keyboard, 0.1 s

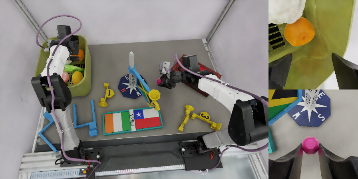R 141 687 393, -80 55 24, 20 -13 97, 34. L -365 670 619, -36 73 59, 4 -62 79, 88. Camera 816, -1 89 45, 100 1 0

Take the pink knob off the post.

R> d6 f11 s9 k1 q1 j1 x34
